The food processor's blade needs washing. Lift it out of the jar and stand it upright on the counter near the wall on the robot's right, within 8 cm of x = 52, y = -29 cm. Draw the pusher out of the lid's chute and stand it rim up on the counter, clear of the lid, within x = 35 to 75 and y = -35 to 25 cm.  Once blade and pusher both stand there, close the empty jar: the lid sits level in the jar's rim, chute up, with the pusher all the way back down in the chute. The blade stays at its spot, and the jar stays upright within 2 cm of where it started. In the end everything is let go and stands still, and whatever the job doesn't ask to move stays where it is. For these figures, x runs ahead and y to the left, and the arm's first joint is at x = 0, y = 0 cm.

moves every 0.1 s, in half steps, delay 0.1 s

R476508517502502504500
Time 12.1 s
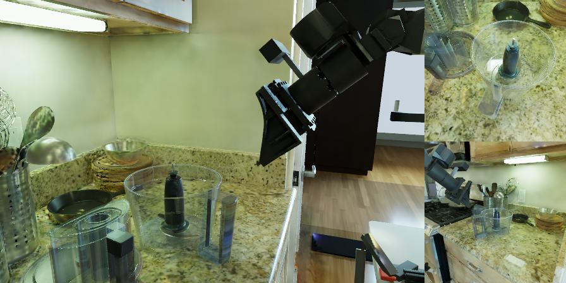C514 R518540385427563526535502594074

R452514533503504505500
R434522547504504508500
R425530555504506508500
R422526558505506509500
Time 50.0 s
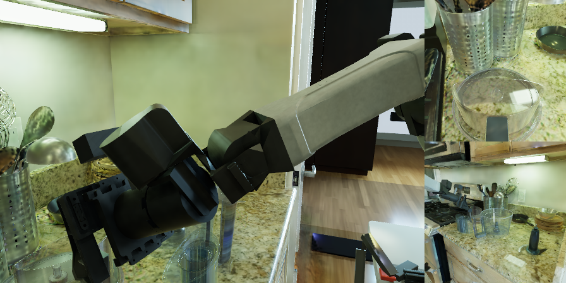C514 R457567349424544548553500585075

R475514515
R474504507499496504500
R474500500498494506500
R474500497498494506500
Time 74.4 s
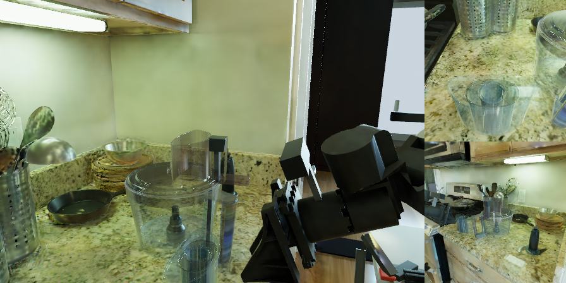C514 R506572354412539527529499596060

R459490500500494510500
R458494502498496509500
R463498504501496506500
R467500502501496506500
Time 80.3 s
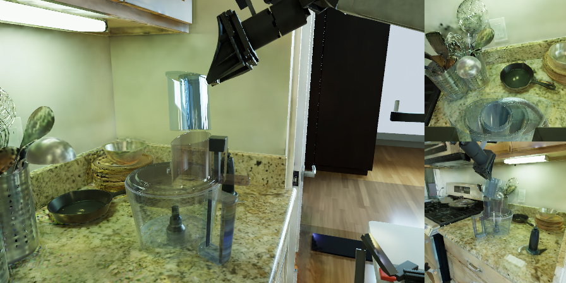C514 R493512408412545516529523593019

R502442488515494525490
R507440488514494524490
R507446488512494523490
R506450489512496520490
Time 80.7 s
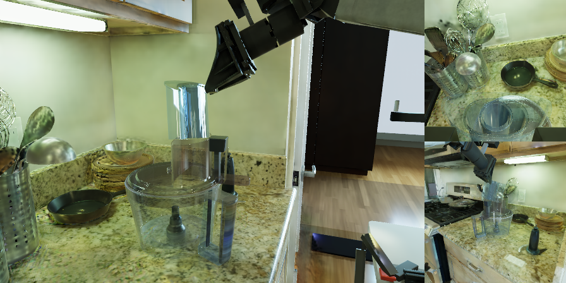C514 R492513408411542516527522594019

R505450491512496520490
R505448491512496520490
R506448489510496519490
R506444489512496517490
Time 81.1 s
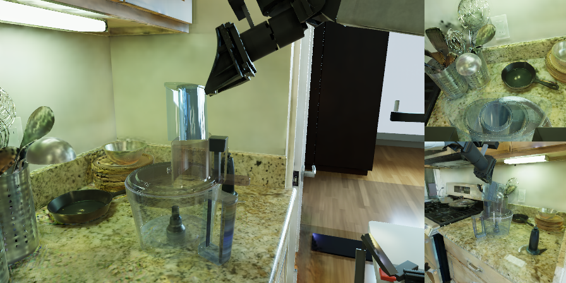C514 R492514408410541516527522594019

R507444488512498517490
R507444488512498517490
R506448489510498516490
R501456496509498515490
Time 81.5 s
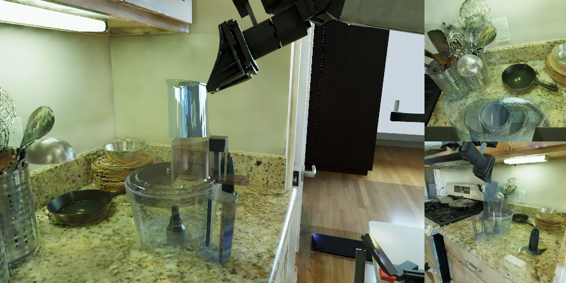C514 R494510407409538517526521594019

R496474499505498509490
R493494502
R495508503
R496512505
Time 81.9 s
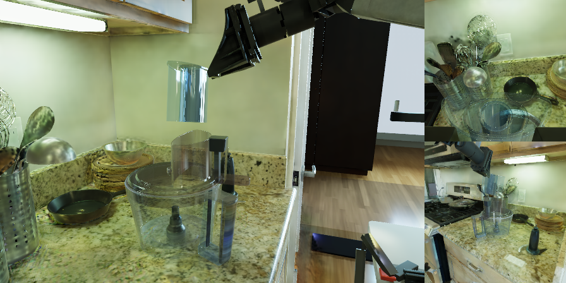C514 R493505406407532517524519595019

R496512505
R496510502
R497510503
R497510503
R497510503
R499508502
hold
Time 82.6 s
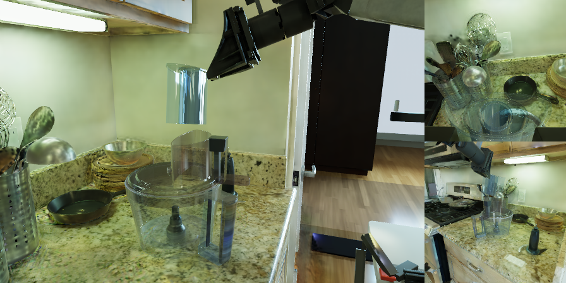C514 R493507407407533517524519595019

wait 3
R503508500
R503516500500500503490
R502526501
R504530501
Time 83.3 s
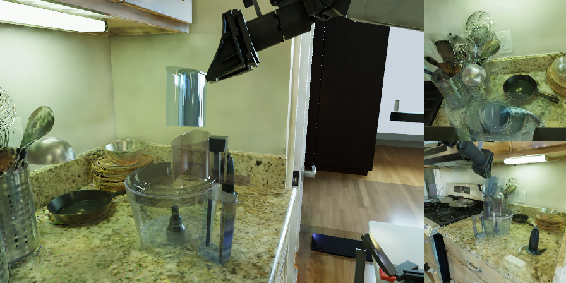C514 R492510407408535516524520595019

R506516499504500508490
R506498499507500513490
R509498502507500511490
R508498509508500506490
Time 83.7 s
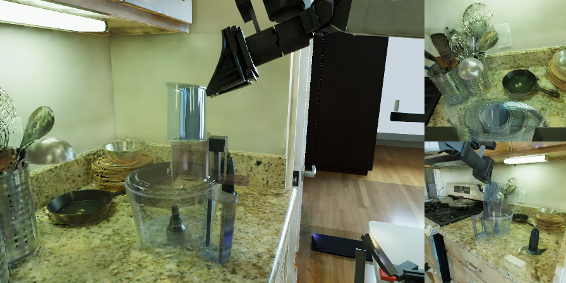C514 R493514407407534516524520595019

R509498515509502505490
R509498518510502503490
R507498513507500503490
R507496513509500502490
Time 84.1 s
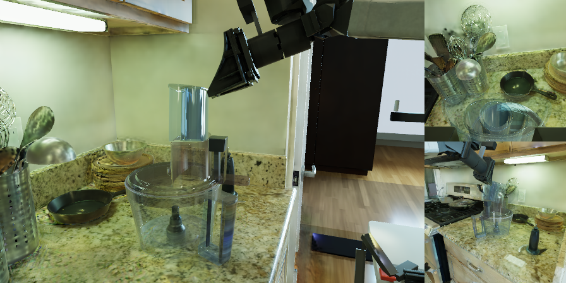C514 R494515410407533518525518595019

R507498513509500502490
R504498511509500502490
R502498507506498502490
R502498504506500502490
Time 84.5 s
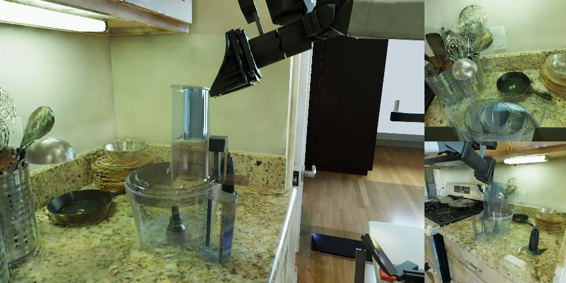C514 R494515411407533518525516596019

R502498504
R502498504
R502498504
R502498504
R502496504
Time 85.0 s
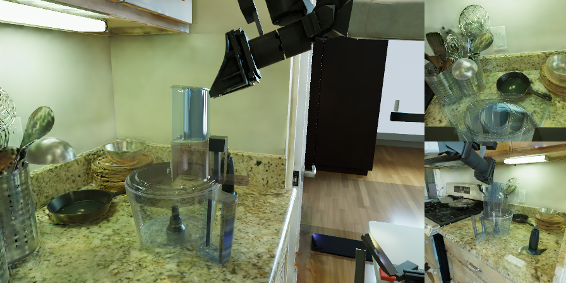C514 R494515411407533518524515596019

R503494503
R503492503
R503492503
R503490503
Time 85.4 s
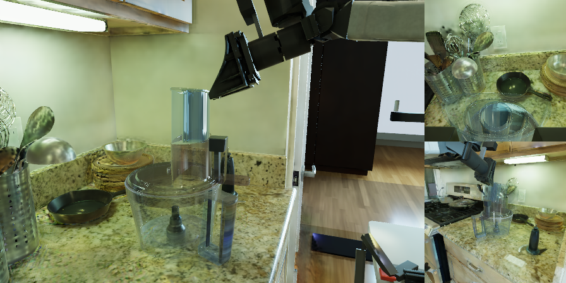C514 R494516411407533518524515596019

R503490503
R503492503
R503492503
R502494501
hold
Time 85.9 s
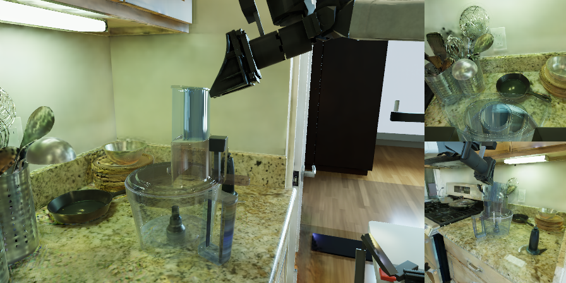C514 R494514411407532518524514596019

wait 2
R498506499503500500490
R498510496507500501490
R498514493511500499490
R496518492513500497490
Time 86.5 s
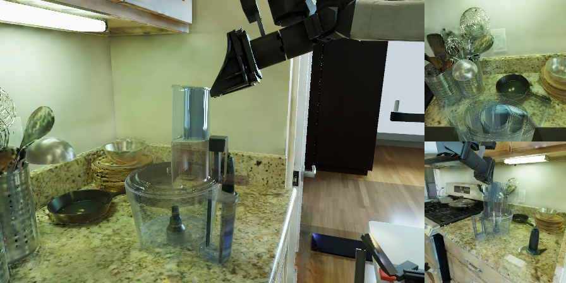C514 R495515411407530519523513596019

R495518491514502496490
R496520492515502494490
R496522492515502494490
R496522492515502494490
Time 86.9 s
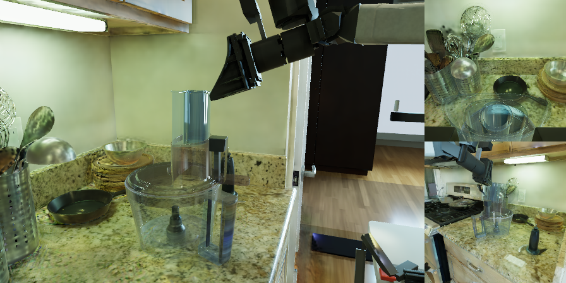C514 R494516409407530521524506597019

R497518495511502496490
R498514499505502497490
R497510500
R497508497
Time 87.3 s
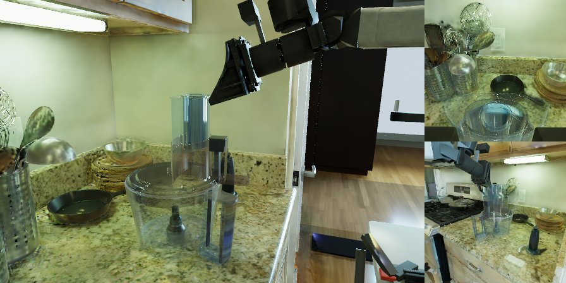C514 R494518408407530522524502597019

R497508497
R497508497
R498506499
R500506500
hold
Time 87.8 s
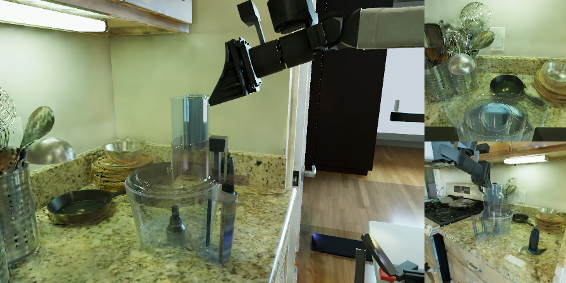C514 R494518408407530523524501597019

hold
hold
hold
hold
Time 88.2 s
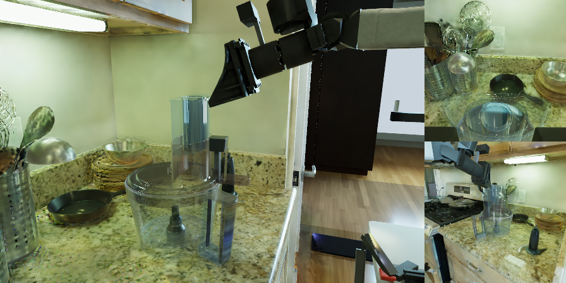C514 R494519408408531523524501597019

R498520499
R498540499
R498554499
R496552499
R496538499
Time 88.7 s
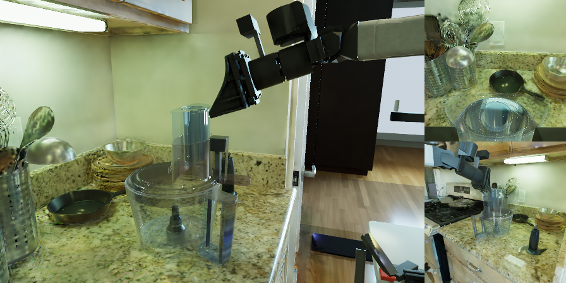C514 R494527408408532523525501597019

R496514499
R496508499
R497506497
R497508497
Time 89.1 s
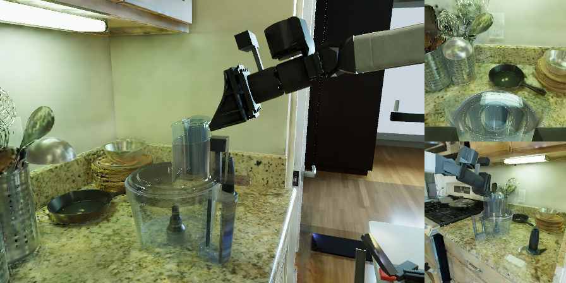C514 R494531408408532523525501597019

R496510499
R496512499
R496512499
R497510497
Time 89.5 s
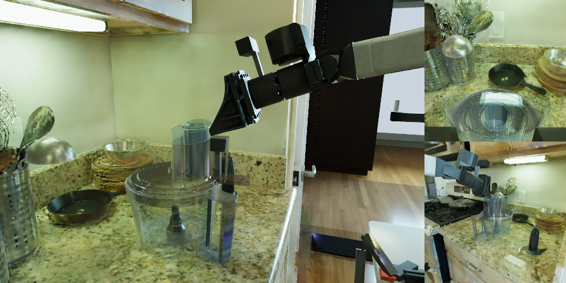C514 R494533408408532524525501597019

R497504497
R497502497
hold
hold
